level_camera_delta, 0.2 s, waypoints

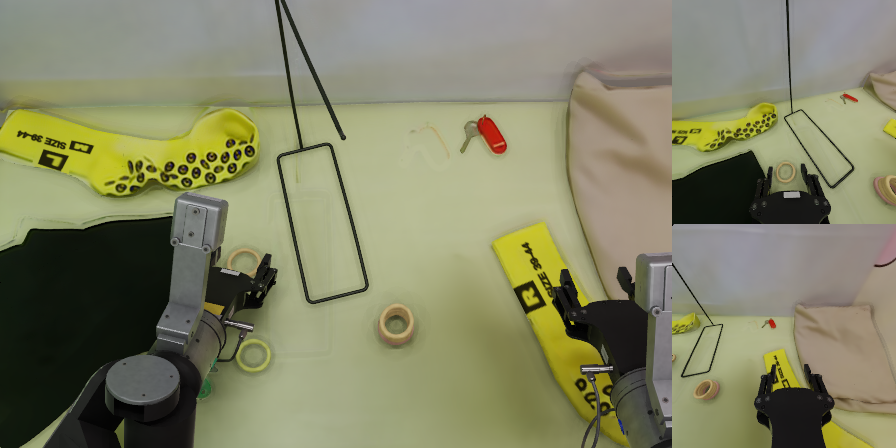R 257 740 247, -2 52 85, 100 0 3, 51. L -121 811 298, 17 64 75, 97 0 -22, 52. Camera 851, -1 92 39, 100 1 0

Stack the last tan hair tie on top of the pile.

R500500500500500500501 L498501500500500500501
